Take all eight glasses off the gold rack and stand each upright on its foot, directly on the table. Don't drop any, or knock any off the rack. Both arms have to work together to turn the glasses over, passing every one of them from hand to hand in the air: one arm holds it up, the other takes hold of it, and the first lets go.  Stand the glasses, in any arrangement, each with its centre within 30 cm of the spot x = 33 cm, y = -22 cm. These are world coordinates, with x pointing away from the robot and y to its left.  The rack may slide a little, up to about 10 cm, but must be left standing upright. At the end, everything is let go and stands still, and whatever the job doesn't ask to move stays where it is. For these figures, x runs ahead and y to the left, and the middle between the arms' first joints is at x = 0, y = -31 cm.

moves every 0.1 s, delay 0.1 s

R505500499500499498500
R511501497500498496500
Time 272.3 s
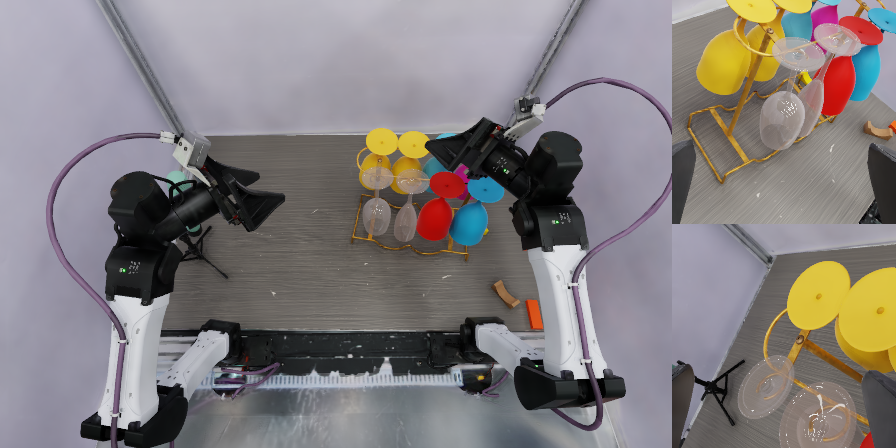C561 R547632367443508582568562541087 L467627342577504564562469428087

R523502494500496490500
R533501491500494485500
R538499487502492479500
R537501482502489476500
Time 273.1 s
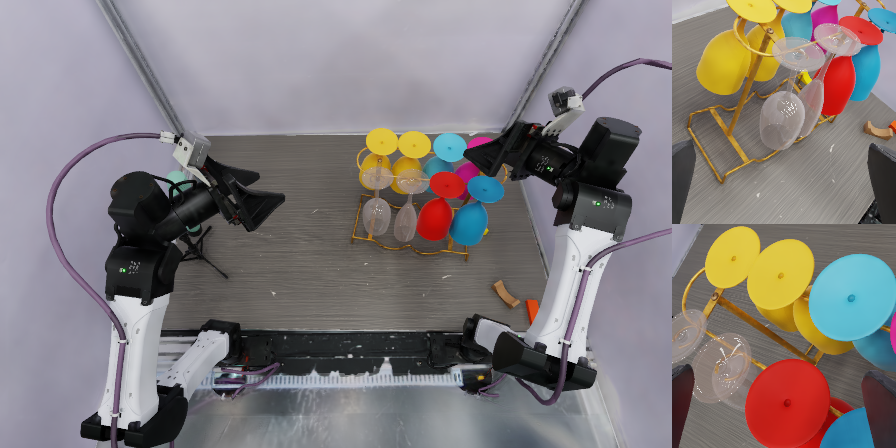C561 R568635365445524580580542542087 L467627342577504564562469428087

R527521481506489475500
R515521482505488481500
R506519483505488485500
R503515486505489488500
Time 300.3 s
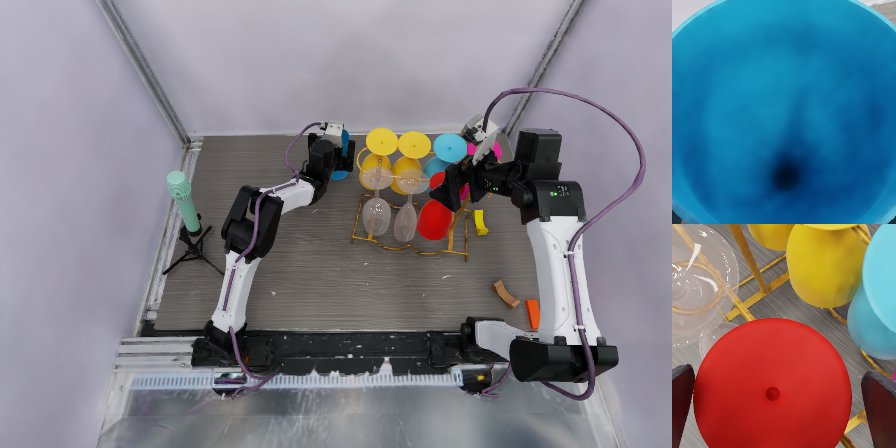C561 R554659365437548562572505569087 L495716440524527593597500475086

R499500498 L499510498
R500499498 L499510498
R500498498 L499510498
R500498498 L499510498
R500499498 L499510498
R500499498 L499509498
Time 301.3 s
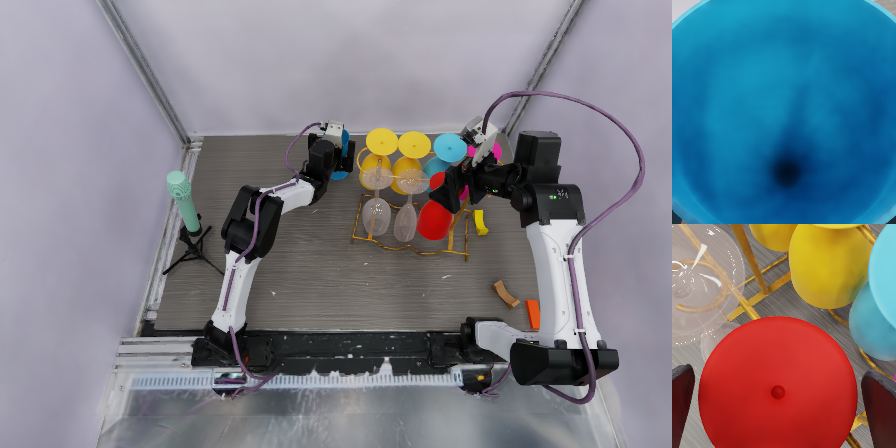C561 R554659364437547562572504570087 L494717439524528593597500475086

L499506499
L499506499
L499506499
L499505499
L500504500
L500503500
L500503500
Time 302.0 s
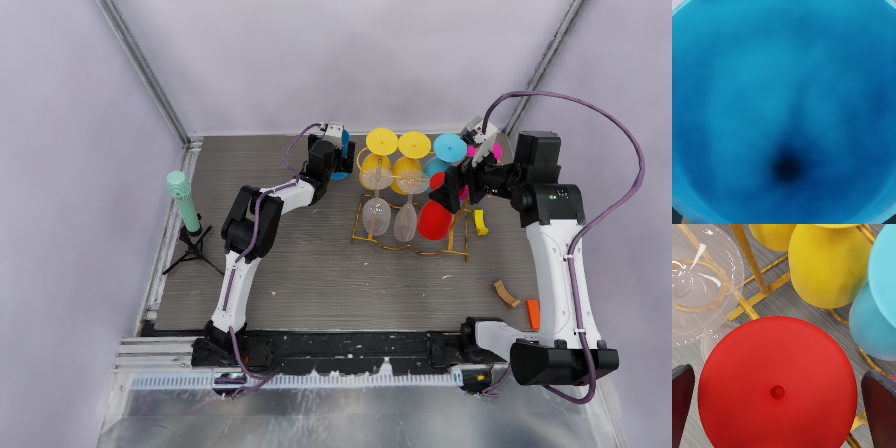C561 R554659364437547562572504570087 L494718439524529593597501475086

L500503500
L500503500
L500503500
L500503500
L500502500
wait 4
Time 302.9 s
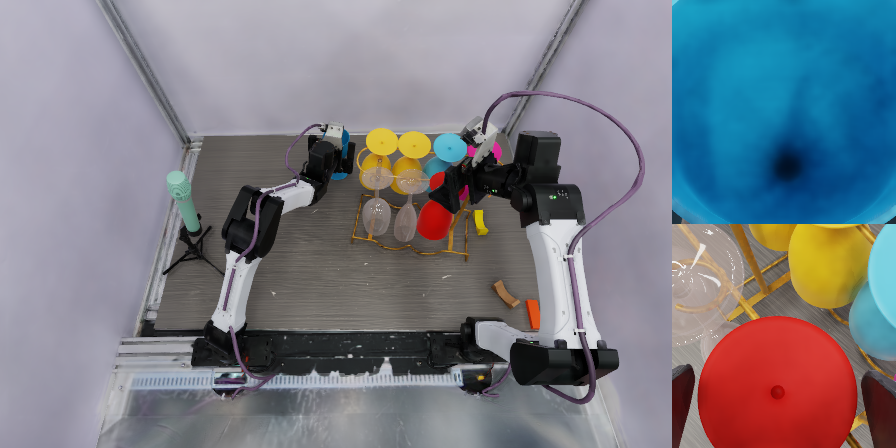C561 R554659364437547562572504570087 L494719439524529593597501475086

R501500501499501500495
R501500501499501500495
R501500501499501500476
R501500500500500500479
R501499500500500500485
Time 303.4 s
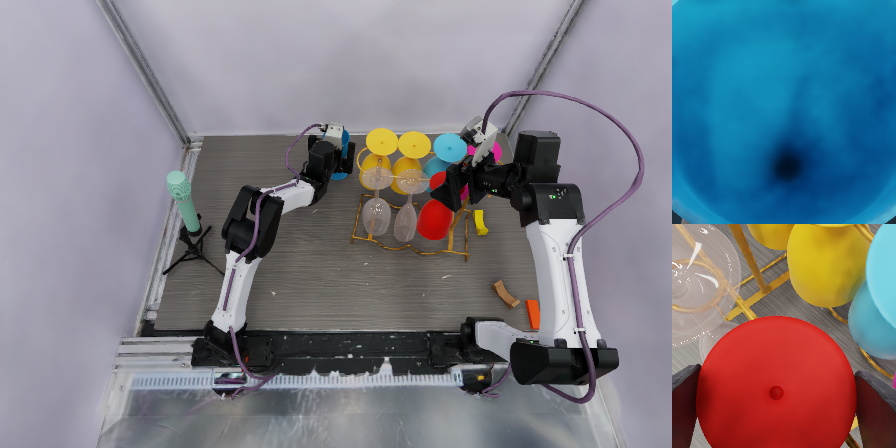C561 R554659365437547562572505569076 L494719439524529593597501475086

R501499500500500500488
R501499500500500500488
R500499500500500500488
R500498499 L499501497
R500497498499500500490 L498502494
R500492496 L496502485
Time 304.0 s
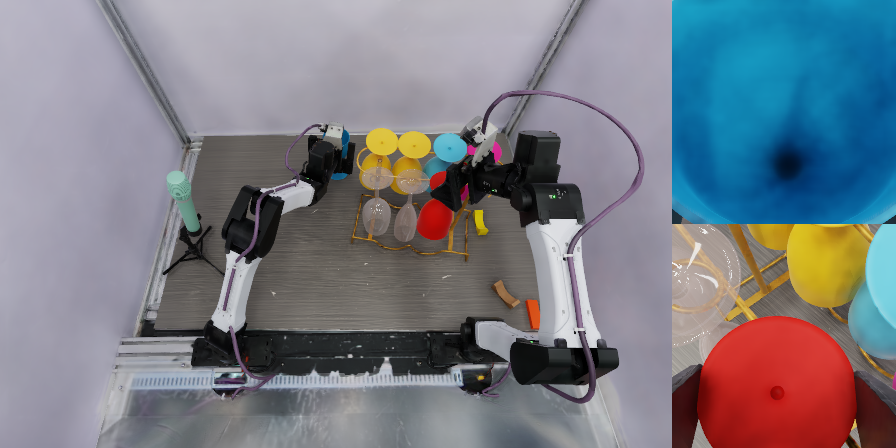C561 R554659365437547562572505569075 L494720438524530592597501475086

R500488495 L494496479
R501487490 L494479473504500498500
R501487487 L495454472507500496500
R500490481 L499423479510499493500
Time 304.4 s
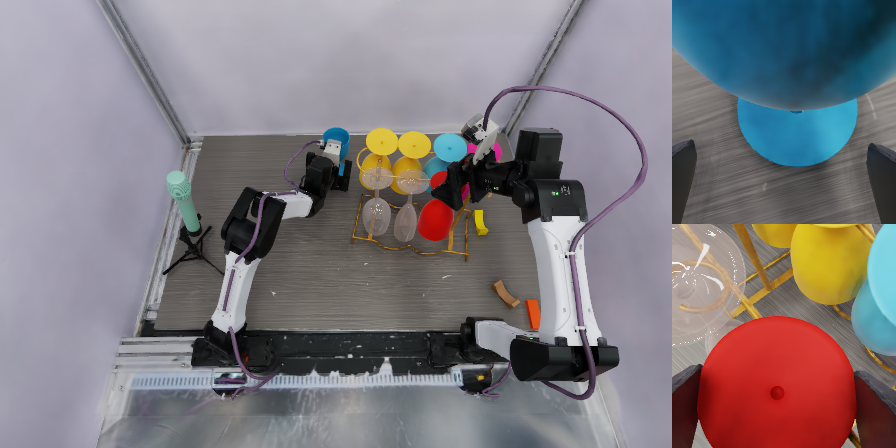C561 R554658363437549561572507569075 L490733427523541588596504474086

R499490483 L502420493512499492500
R499488479503500501490 L500421496511498492500
R499489480 L497442494506498495500
R498489473501500502490 L493448487502497493500
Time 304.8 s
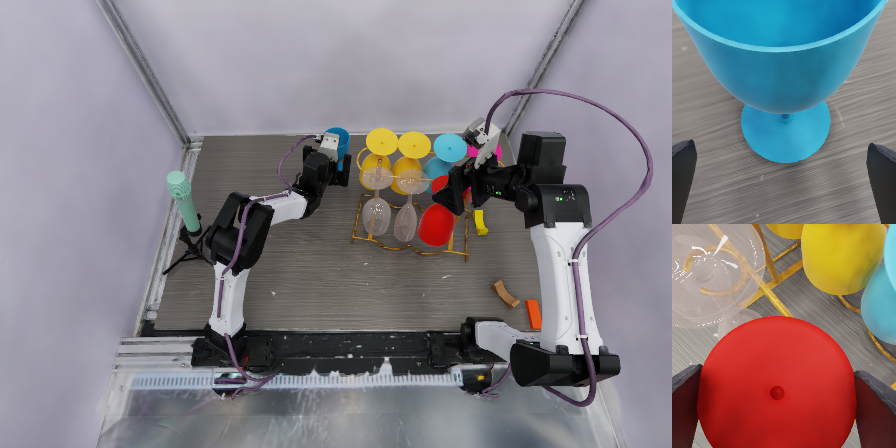C561 R554656359437549561572506569075 L491714425526531592596501473086

R498489467499501504490 L490446482500497489500
R498490468498501504490 L490447482500497488500
R500485465496504508490 L489443480500497482500
R502480463495506512490 L489445476499497478500
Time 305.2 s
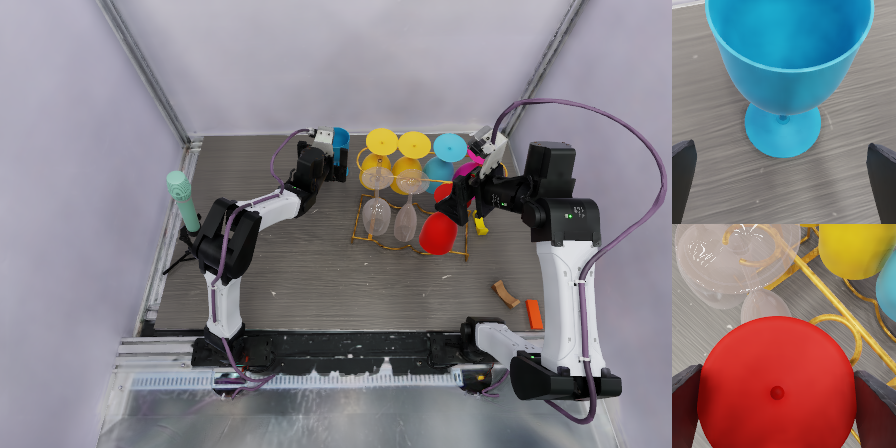C561 R554654351438549561573509567075 L489703421526529592597494475086

R501480469495505512490 L490458478497498480500
R498474470495506516490 L489455476497497477500
R493470472493505519490 L489451475497497474500
R491465477491507524490 L490449469496497471500
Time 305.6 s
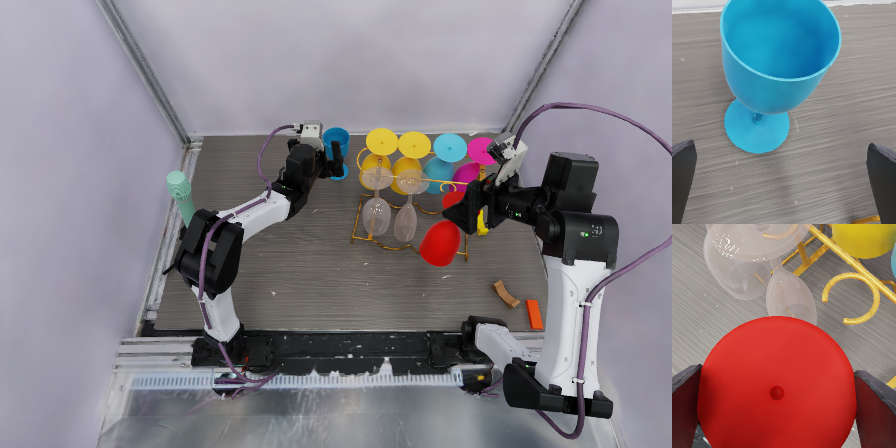C561 R557649345439545565578521559075 L487693414529527592594476477086

R488460480491508526490 L491443466496496468500
R483459486490507527490 L493440466496496467500
R481458490490507528490 L494444465495496467500
R481457496490508528490 L495449465494496467500
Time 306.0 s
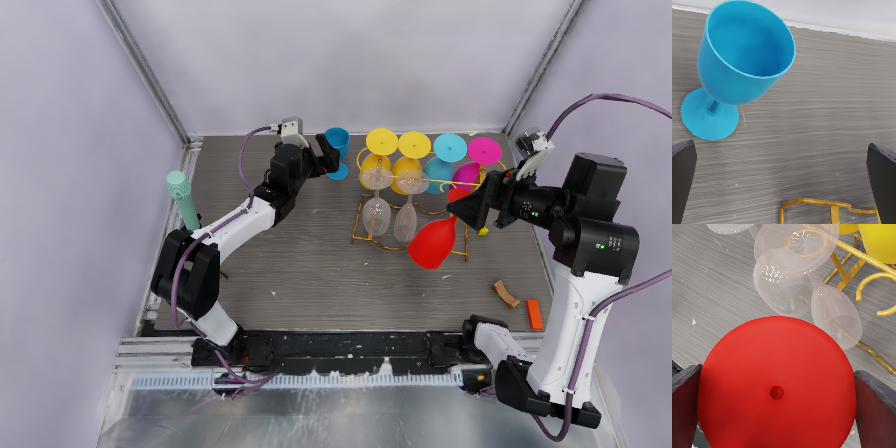C561 R554638340437536569577542549075 L486678405532520593585451481086

R482458502490509528490 L496453464493497467500
R483458510492510528490 L497454463493497468500
R486458516493512527490 L497453462493497468500
R490462523494514526490 L497453462494497469500
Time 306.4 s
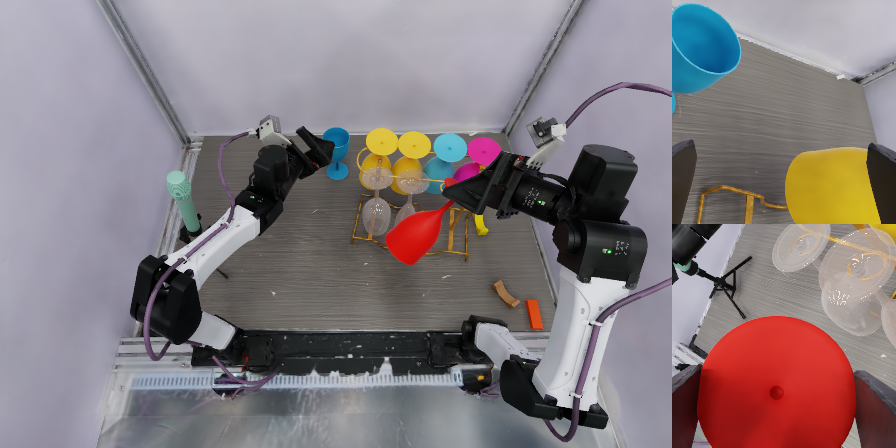C561 R549629341434528570566565536075 L484665396533515593568428487086

R494465527495515525490 L496455462494497469500
R497471524498513519490 L495468472494497476500
R499478528498513518490 L493471473494496477500
R499484532497514519490 L492471472493495476500
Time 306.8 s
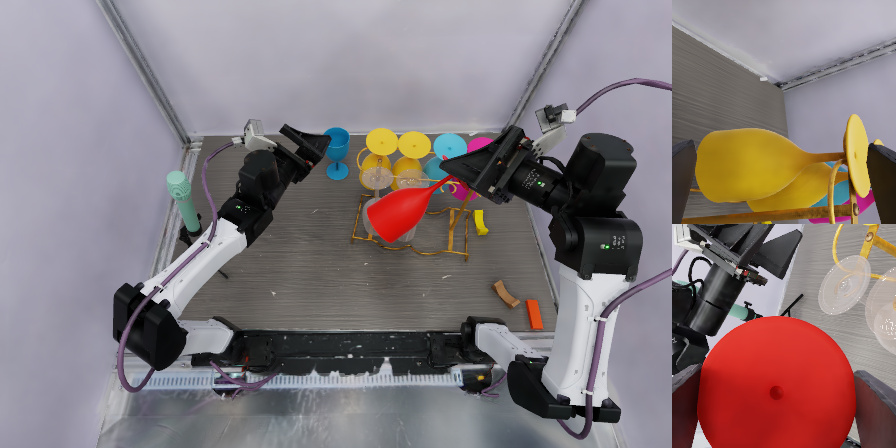C561 R547621347437520575556579525075 L484653387535509593548413490086

R500489529498512516490 L493476476494496480500
R499491534498513517490 L491470472495496478500
R499492538499515519490 L490468470495495475500
R499493531500512515490 L492476476495496480500
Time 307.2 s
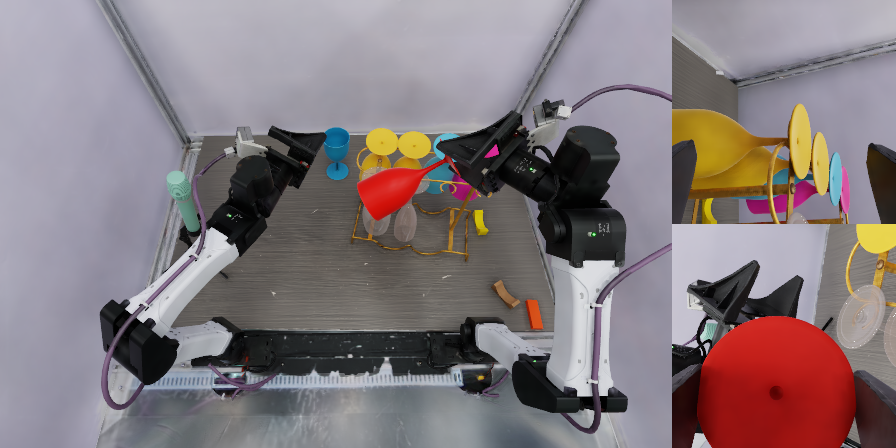C561 R546622354441518579546588514075 L484646381535506593533406494086

R496494533501514517490 L493475472495496478500
R494493533502515518490 L492477473495496477500
R493493528503513515490 L493483477495496481500
R492493524503513515490 L494486478496497483500
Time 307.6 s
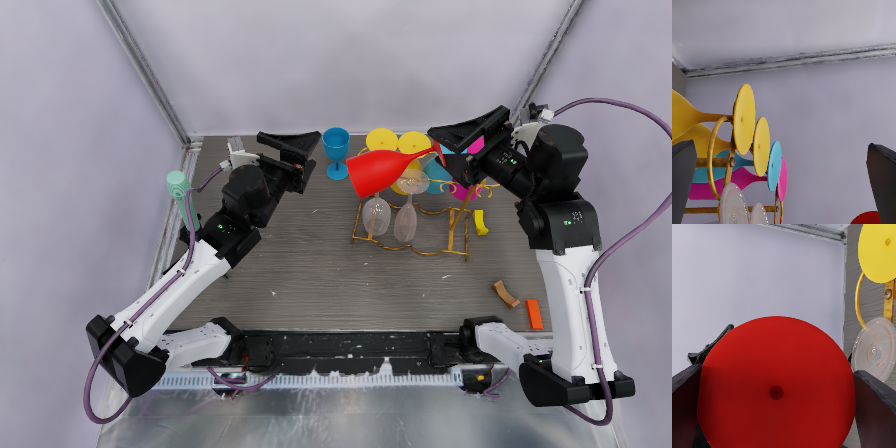C561 R541627364447517583533594502075 L484639372535502594512401497086

R494488521504513514490 L493489483496496485500
R491491519504512513490 L494493485496496487500
R493493517504511512490 L495494486496497488500
R496492516504511510490 L493494489497497490500
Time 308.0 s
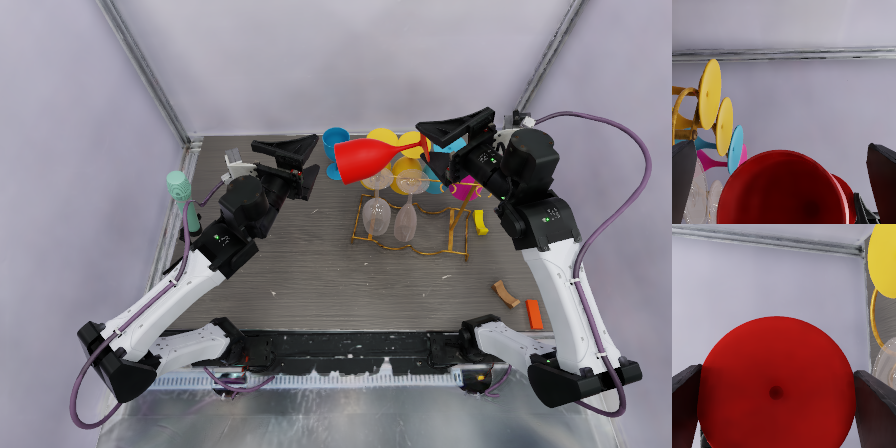C561 R538628368452514586525597498075 L485636368534500594501400499086

R500490513505509508490 L492495493498497493500
R500489510505507507490 L492496494498497494500
R499490508505506506490 L494497493498498495500
R497492507504505506490 L495497492498498495500
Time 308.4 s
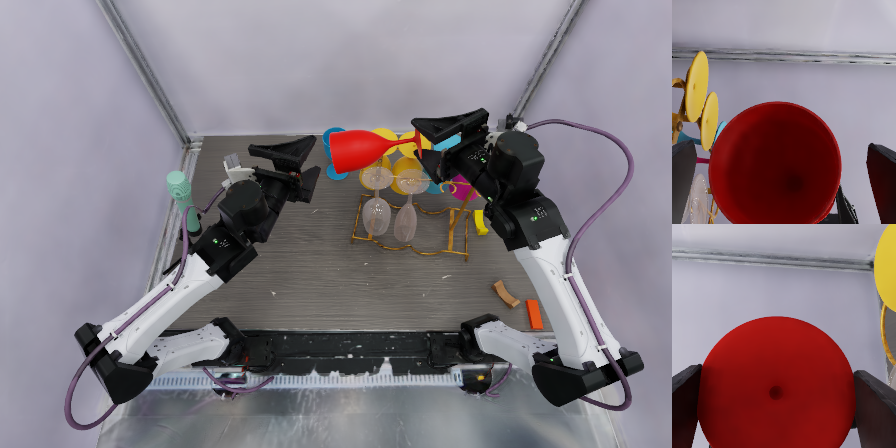C561 R536629371456512589520598496075 L484635366533499595495400501086

R495494507504505506490 L495496491499498495500
R495495507504505506490 L494496492499498495500
R497494506504505505490 L494497494499498495500
R500491505504504505490 L493496496499498496500
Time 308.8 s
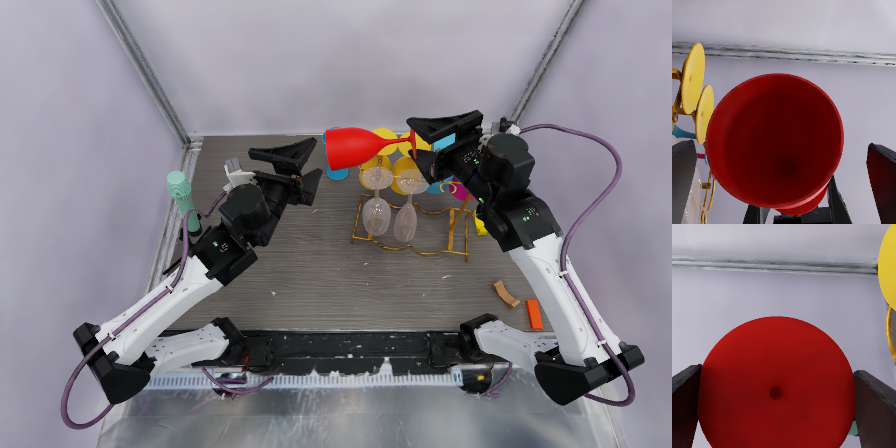C561 R533631372458512590517598495075 L485635364532499595492400502086

R502489504505504504490 L494496496499498497500
R503489503505503503490 L494496496500499497500
R502490502505503503490 L494496496
R502490502505502503490 L495497497
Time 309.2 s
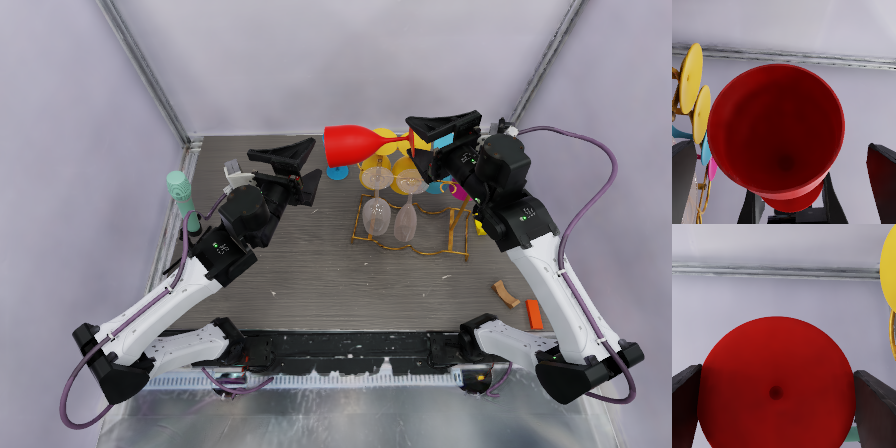C561 R534630373460511591516599495075 L484634364532499595490400502086

R501491501504502502490 L497499498
R501492500503501502490 L499501500
R501494499 L500503501
R501496499 L501503501
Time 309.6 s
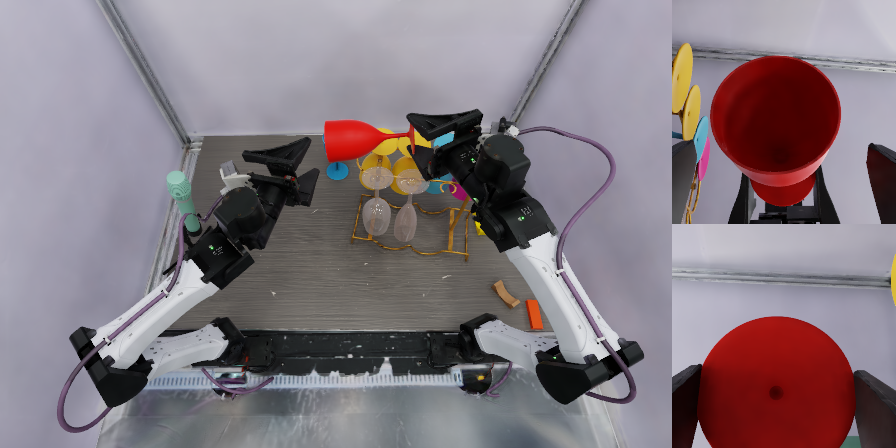C561 R534628373461507592514599498075 L483633363531498595488401501086

R501498498 L501503501
L501502501
hold
hold
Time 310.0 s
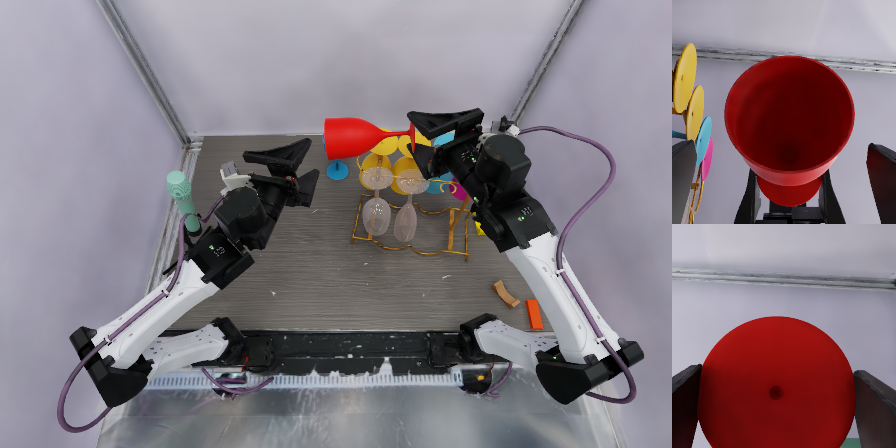C561 R534628373461507592513599498075 L483634363531498595489401502086

hold
hold
R500502500
R500503500
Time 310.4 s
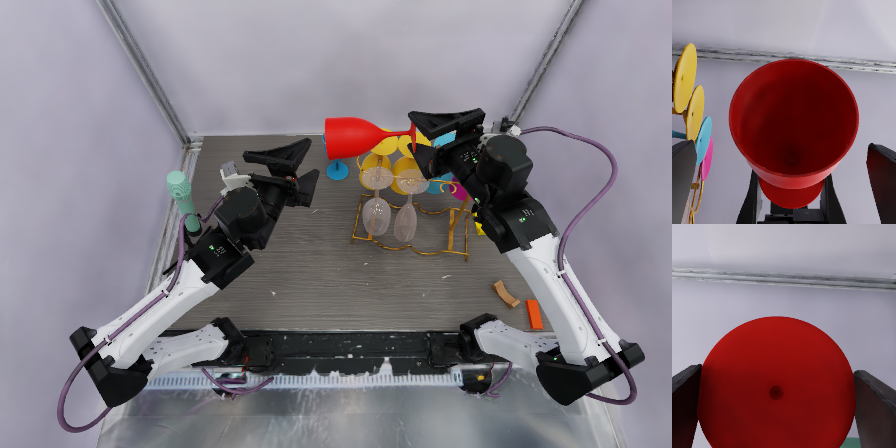C561 R534627373461506592513599499075 L483634363531498595489401502086

R499503500
R499503500
R499503500
R500502500
R500503500
R499502500
R499502500
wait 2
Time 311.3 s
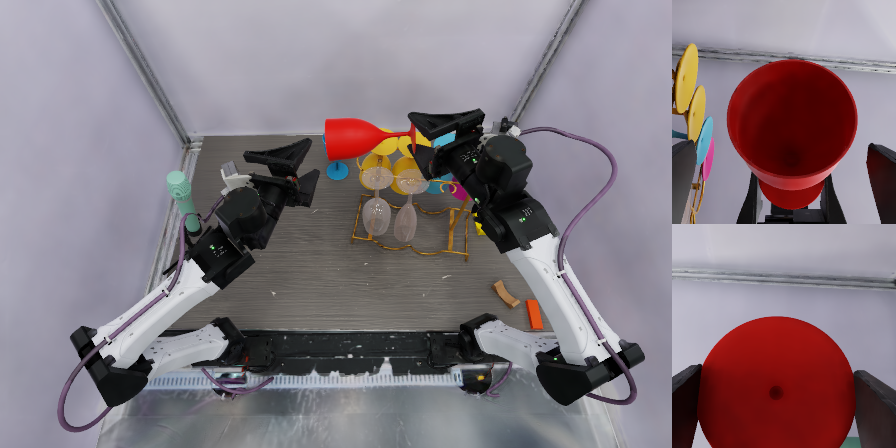C561 R534628373461507592513599498075 L483634364531499595489401502087

hold
L504497500500497500500
L508495501500494500500
L521492499500494500500
L530485496502494500500
L526479495503494498500
L527477498504495497500
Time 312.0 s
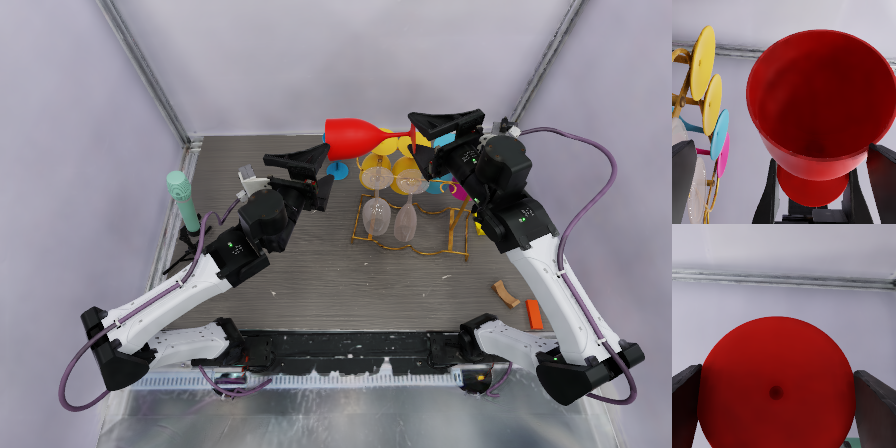C561 R534628373461507592513599498075 L495637362530502595493400505087

L526477502503496497500
L523477504503497497500
L520479509503499497500
L516481511503500497500
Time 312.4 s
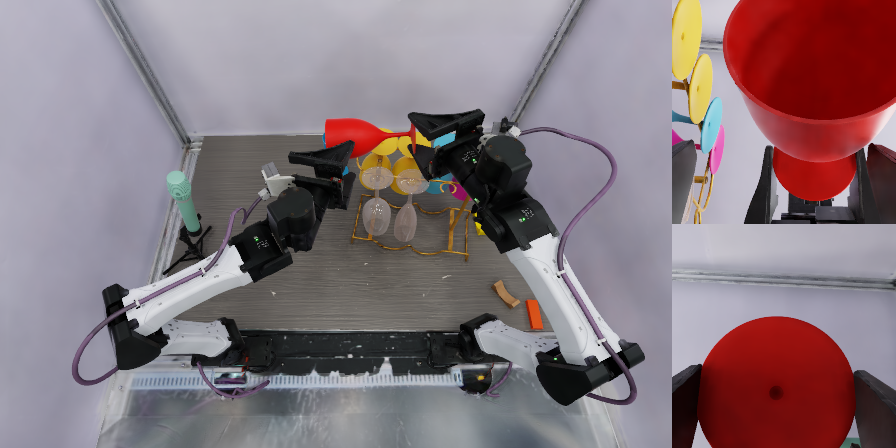C561 R534628373461507592513599498075 L503635363529502596494400504087

L512482513503501496500
L509482514503501496500
L503484514503500497500
L500484514503500497500
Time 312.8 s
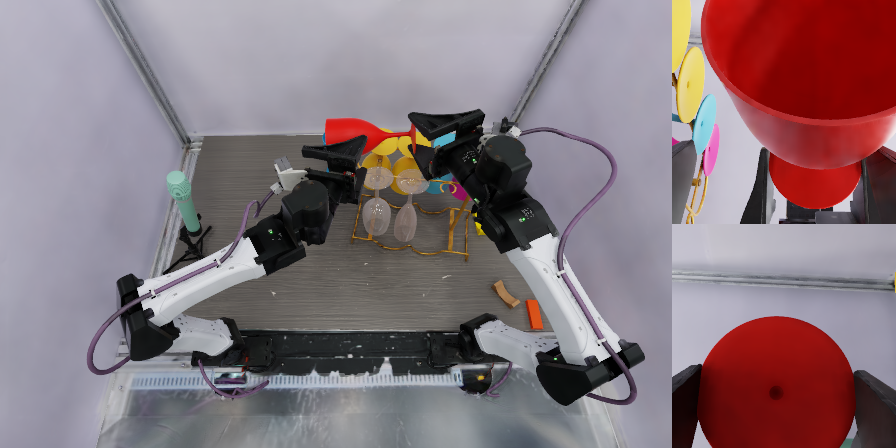C561 R534628373462507592513599498075 L508635366530502595493400504087

L498486514502500498500
R498499499 L497487513502499498500
R498499499 L496488513502499498500
R499498499 L496490512502498499500
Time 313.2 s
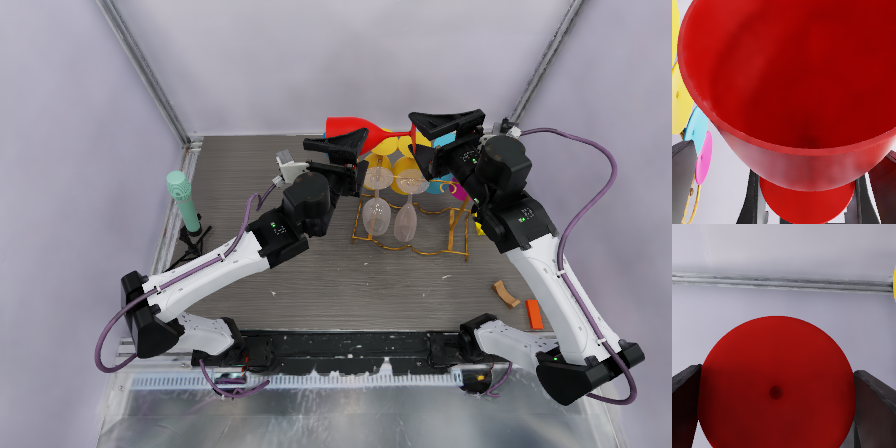C561 R534628373462507592514599498075 L509633369530501595493400503087

R499498499 L496491511
R499498500 L495491510
R500498500 L496492508
R500498500 L495492506
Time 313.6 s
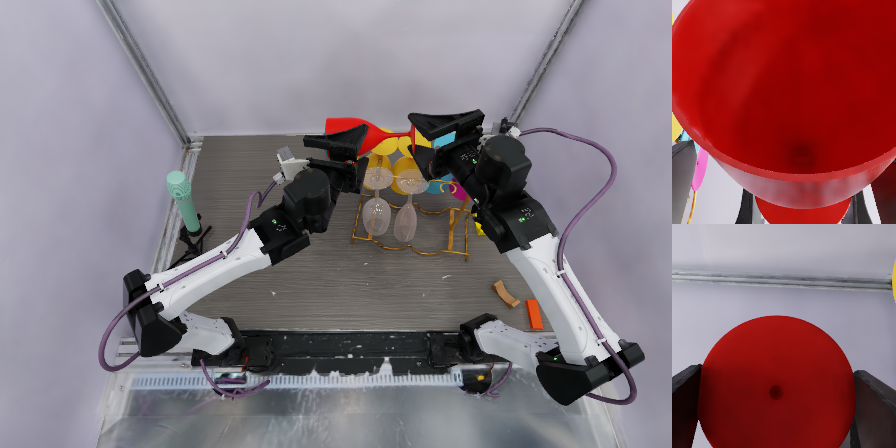C561 R534629373462508592514599497075 L509633371530500595492400503087

R500497500 L495492506
R500497500 L495492506
R500498500 L495492506
R501497500 L496493504
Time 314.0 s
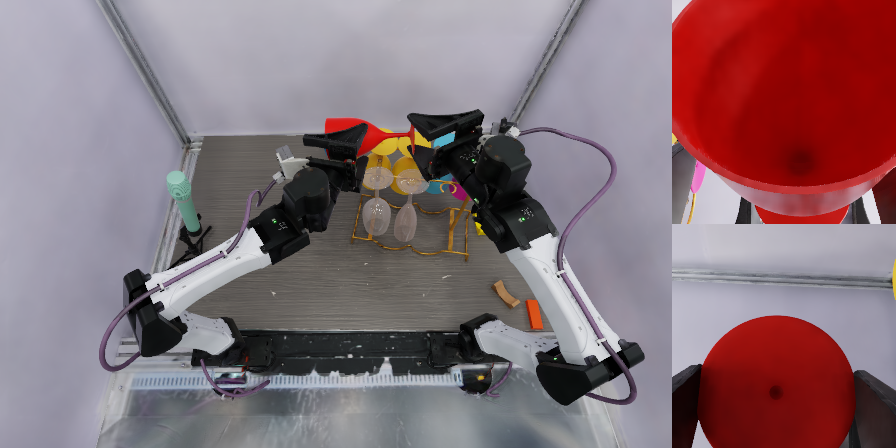C561 R534629373461508592514599497075 L509633372529500596492400502087

R502497501 L499494500
R503498502 L500495498
R502498502 L501497498
R502498501 L501499498
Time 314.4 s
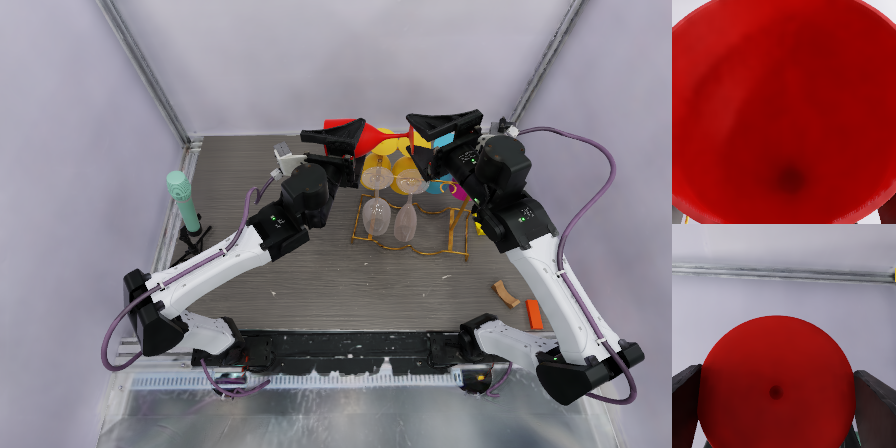C561 R533628373460507591513599498075 L508631373528499596492400501087

R502499501 L501500498
R502499501
R502499501
hold
hold
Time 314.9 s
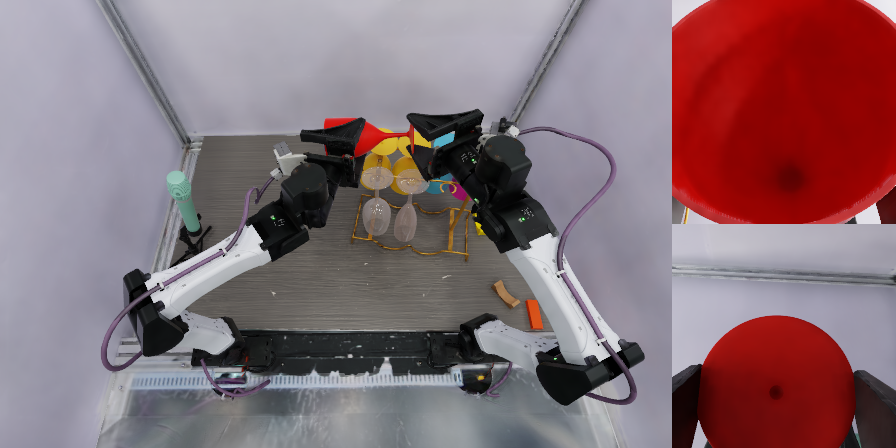C561 R533628373460507592513599498075 L508631373528499596492400501087

hold
hold
hold
hold
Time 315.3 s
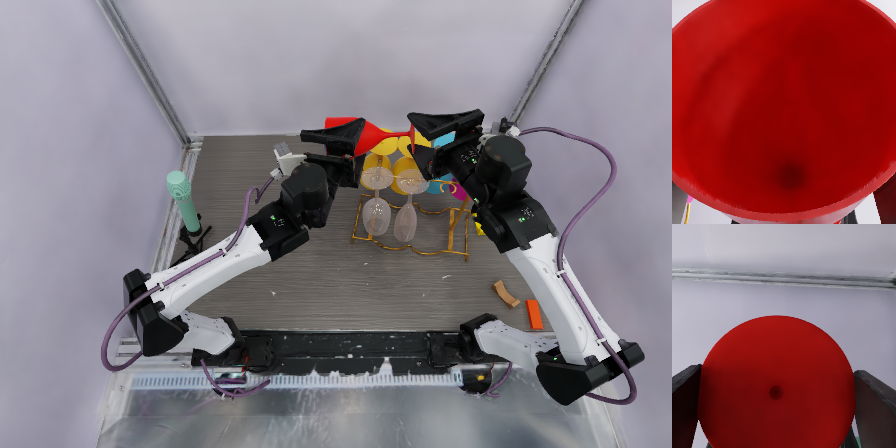C561 R534628373461507592513599498075 L508631373528499596492400501087

L499500500500500499474
L500500500500500499474
L500500500500500499481
L500500499500500500486
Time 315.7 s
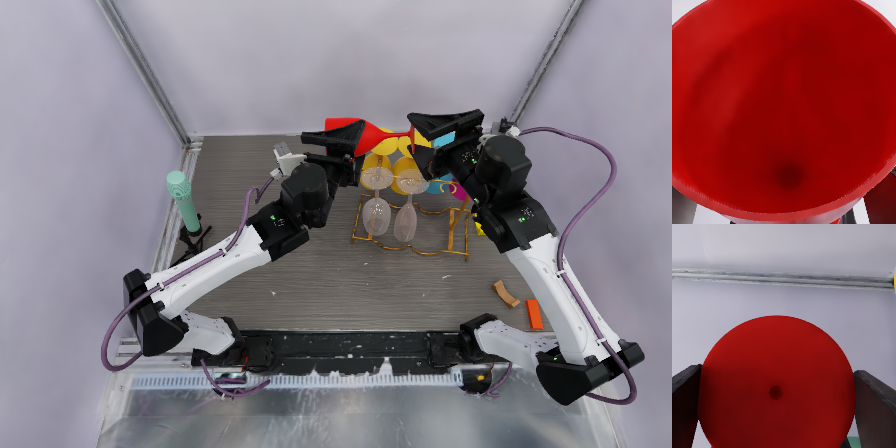C561 R534628373461507592514599498075 L508631373528499596492400501076

L500500500500500500486
L500500500500500500486
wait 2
R500499500501500500514
R500499500500500500513
R500499500500500500512
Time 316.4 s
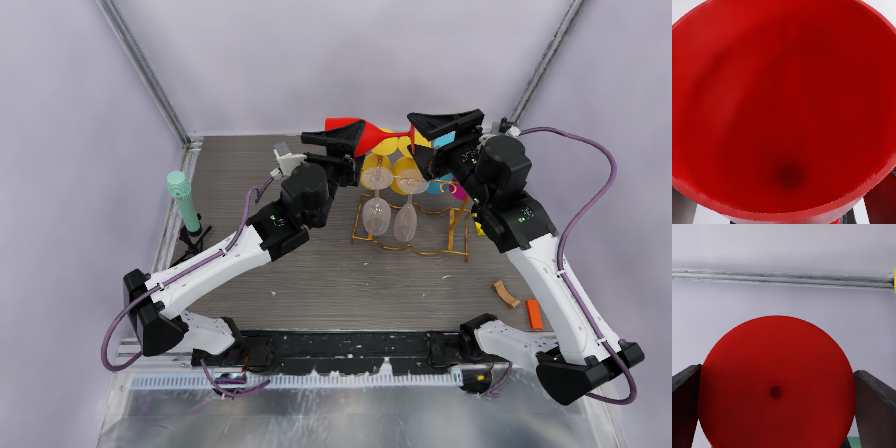C561 R534628373461507592514599498081 L508631373528499596492400501076

hold
R500503500
R500503500
R500503500
R504503499 L496500501
R508502498 L493500501
R515502495500499498500 L482500507500500504490
R521502492500498496500 L472501512500500509490
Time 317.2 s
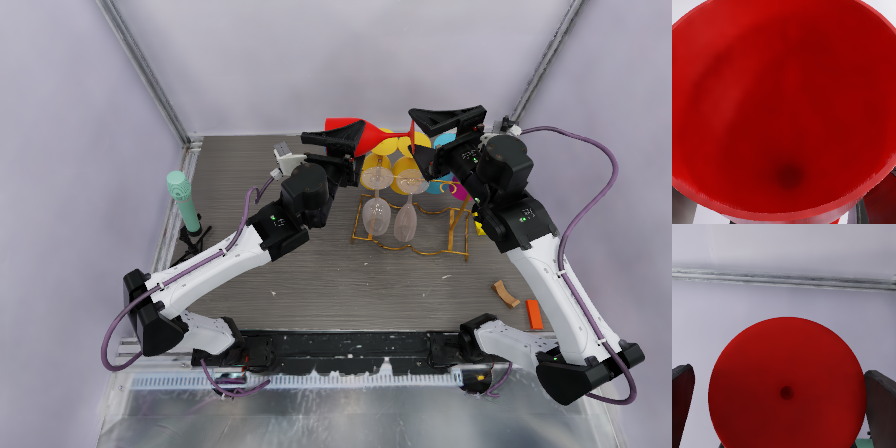C561 R535627373462506592513599499086 L508631373528499596492400502076

R519502489502495492500 L461501519501499514490
R512505487503492487500 L457501522501500518490
R504508489503490485500 L466501518501502518490
R499511490503488482500 L470502518501503520490
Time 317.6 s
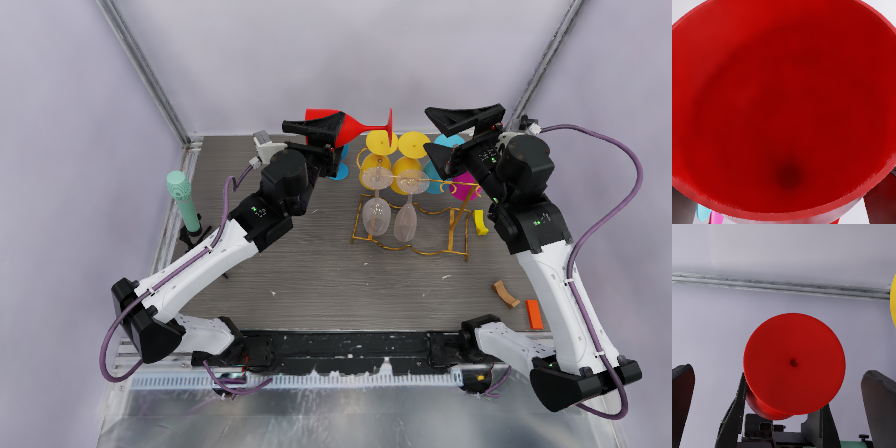C561 R542626372461505592518598502086 L494633381523504597506400502076

R498513491504488479500 L471500518502504520490
R497513492504489480500 L474497516503504518490
R497516494504488478500 L473502518503503520490
R498519495504487476500 L475508520503503522490
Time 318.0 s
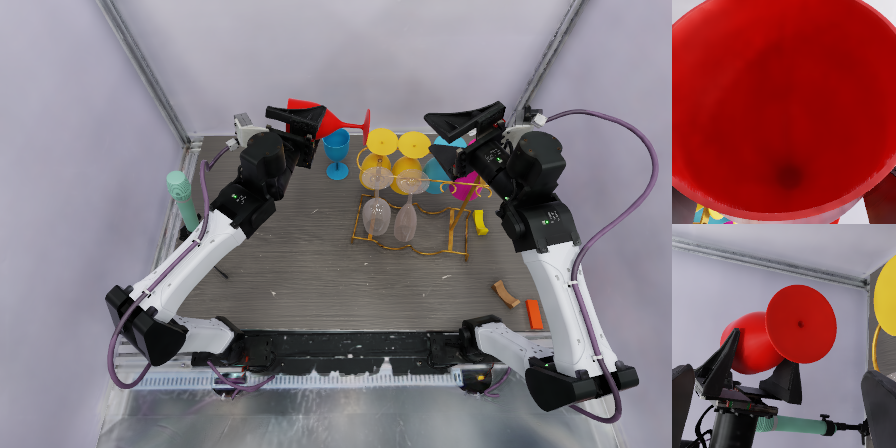C561 R542626370454506589530595509086 L485634387523508597521402503076

R499518497503489479500 L482508516502503519490
R499518496503489478500 L483516520502503520490
R498518494504488477500 L486522522502503522490
R499516495503490480500 L489519519502503519490
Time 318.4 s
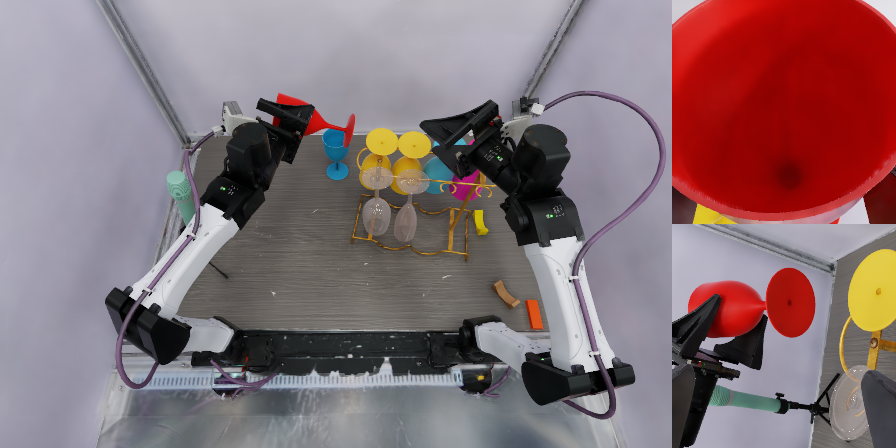C561 R542628369448510585545588517086 L478638392522511597539408502076

R500518495504489479500 L489526521503502520490
R500520494504489478500 L490530522503502521490
R501519495503490480500 L491529520503502518490
R501519495503489479500 L490535523503501520490
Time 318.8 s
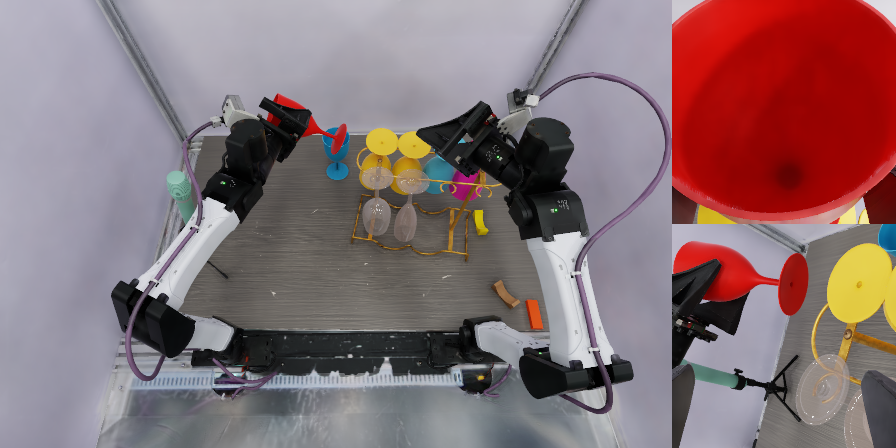C561 R542629368443515581558577526086 L474645397520515597556417501076

R501519495503489479500 L490537524503501520490
R501519495503490480500 L491531521504502518490
R501520494503489480500 L490533523504501519490
R501521493503489479500 L489534523505502520490
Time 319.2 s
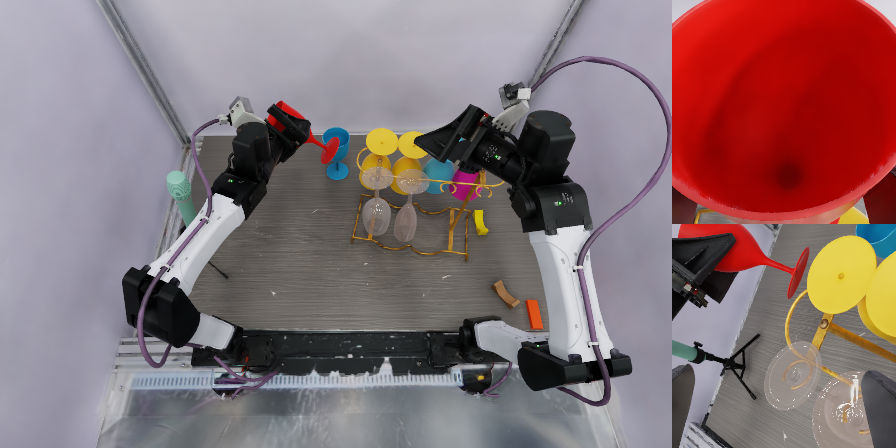C561 R542631367440520577567565535086 L471657403518520596570429502076

R501519494503489480500 L491530522505502518490
R500521494503489479500 L490533524505502519490
R500523493503488479500 L489534525505502520490
R499522493502489480500 L490530523505502518490
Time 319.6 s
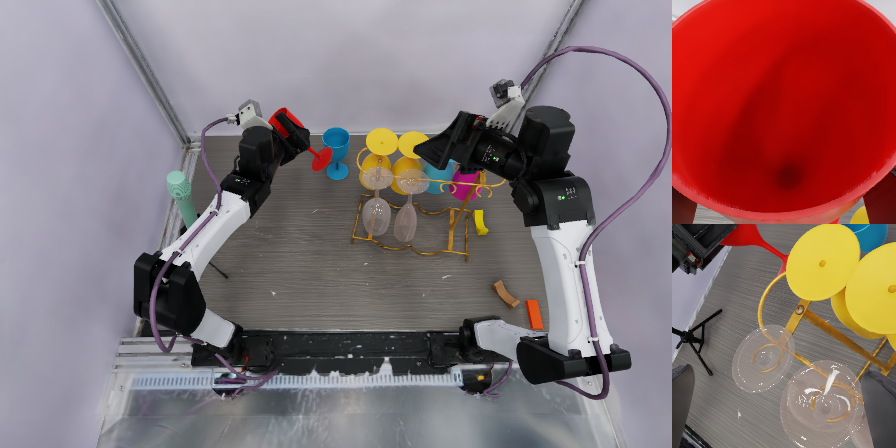C561 R543633366439527574574551543086 L468668408516523596582443500076

R498523491503488480500 L489533524504502519490
R497523490503488479500 L490533525505502520490
R498523491503489480500 L491529524505502518490
R498524492503490479500 L491533525505502519490
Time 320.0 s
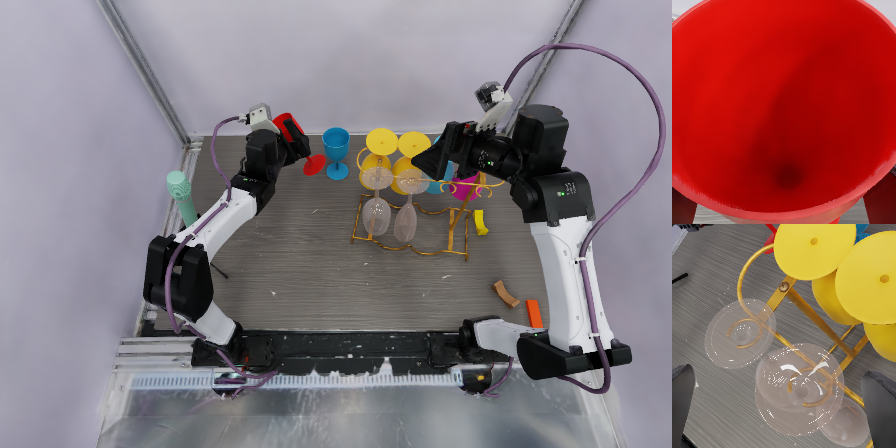C561 R542636364437533570577536553086 L466679414514525596591459498076

R498526493503490479500 L491533527505502520490
R499526493503491480500 L492529526505501519490
R499526493503491480500 L493531529505501519490
R499526493503491480500 L495528531506501519490
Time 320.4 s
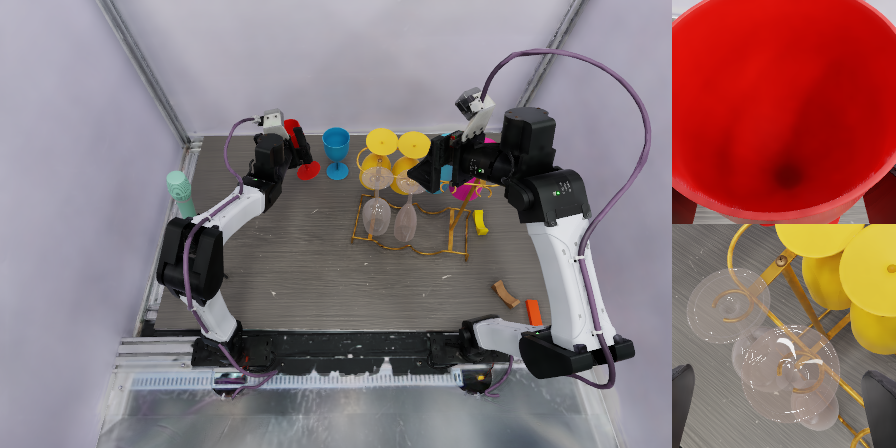C561 R540640362437540566577520561086 L465691421512528595597477494076

R499526493502492482500 L495521532507501517490
R500525495501494484500 L496517535508500515490
R501523496500495487500 L497512535509499513490
R502522496499496489500 L497507532510499510490
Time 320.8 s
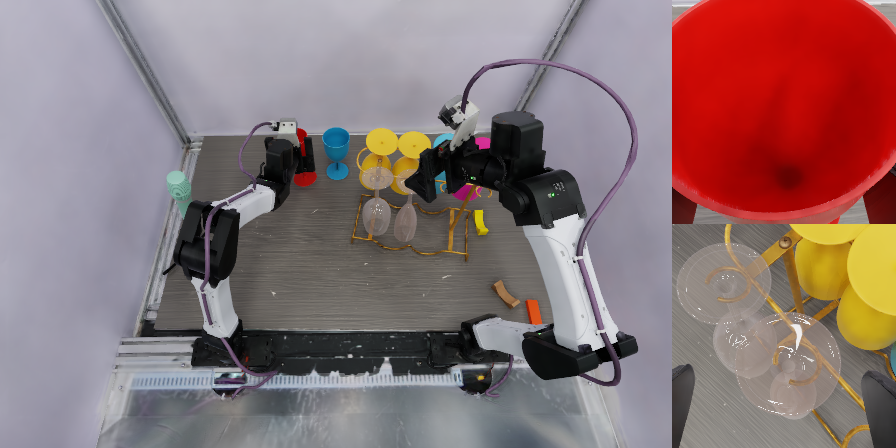C561 R539643361438545564574506567086 L466705427511532594599494491076

R502521497497497491500 L496507526509499506490
R502520497496498493500 L496506521508498503490
R502519497496498495500 L496503519508498501490
R501518497496498496500 L496499518508498500490
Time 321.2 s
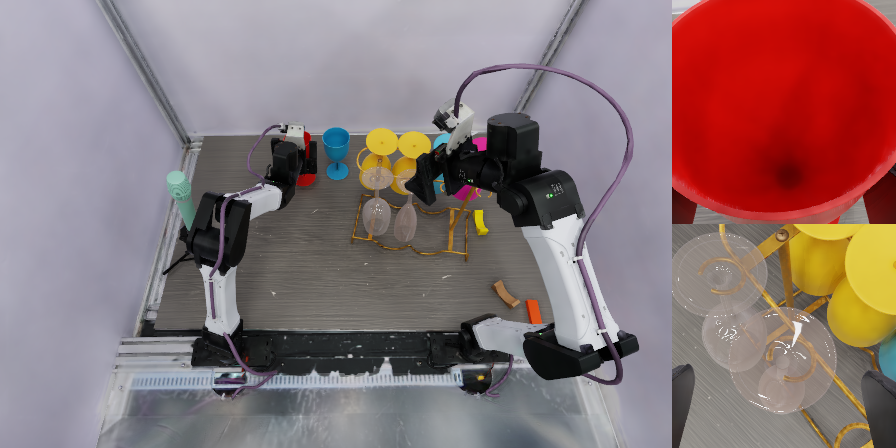C561 R539644361439547564573501568086 L466713433510532594599502489076

R501518497496498496500 L496494515508498500490
R501515497496499497500 L495493514507498499490
R501509497497499498500 L495492513507498499490
R500504498 L495496512506498499490
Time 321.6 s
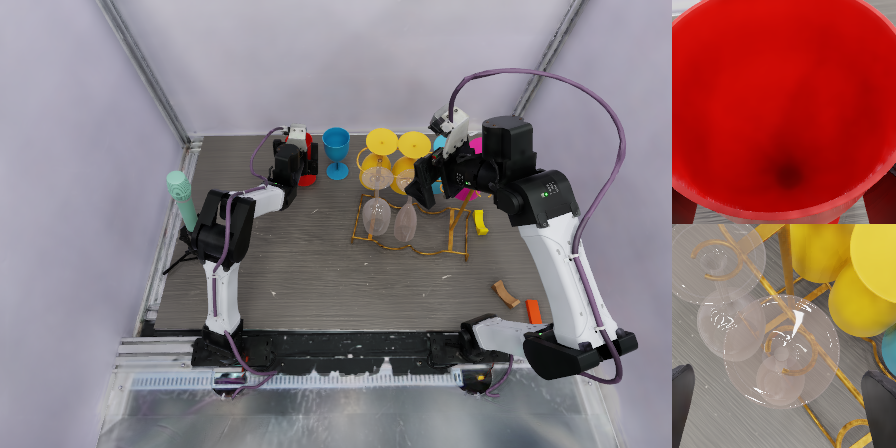C561 R539648360440551562572501569086 L467715434510530595599503489076

L494499512505498499490
L494499511505498499490
L494501510504498499490
L494503508504498499490
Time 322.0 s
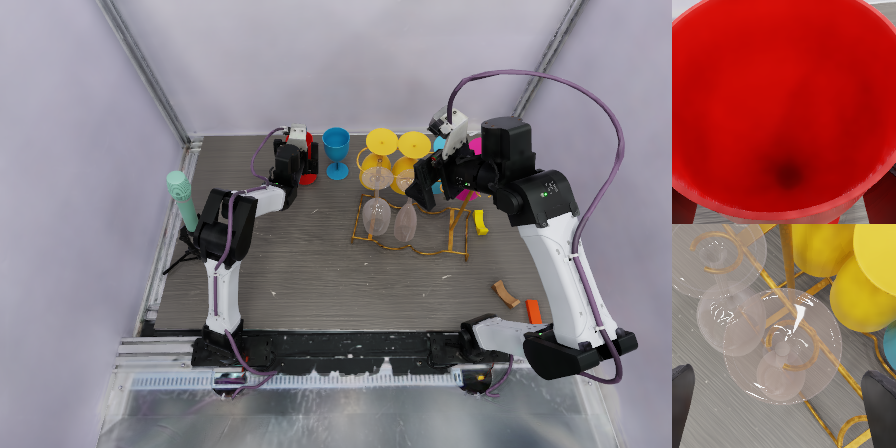C561 R539649360440552562572501569086 L467716435510528596599502489076

L494503507503498499490
L493502506502498499490
L493502505
L493502505
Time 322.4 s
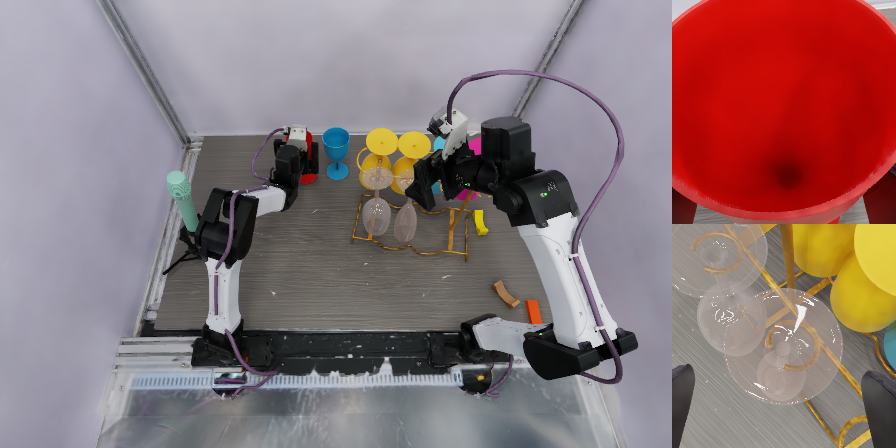C561 R539649360440552562572501569086 L467716436510526596599502489076

L493502505
L494502505
L496502503
L498502502
hold
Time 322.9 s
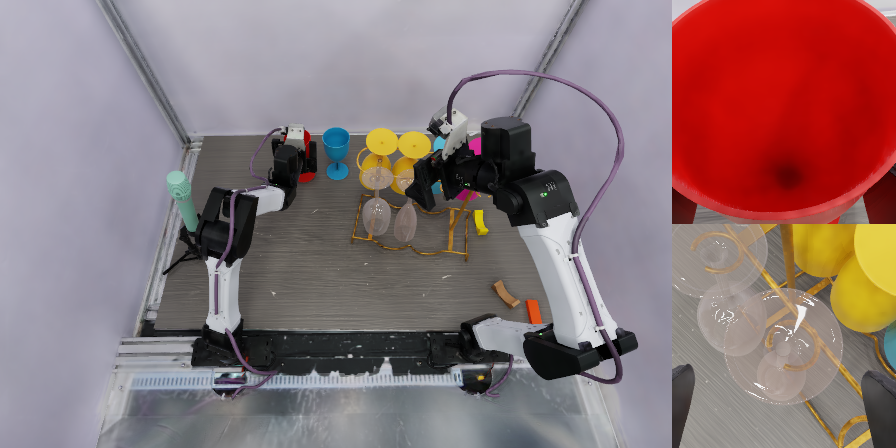C561 R539649360440552562572501569086 L465716437509525596600502490076

L500502500
L500502499
L500502499
L500502499
hold
L500502499
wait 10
R498501504502500501500 L500503499
R497502508 L500504499
R494507512503501501500 L500505499
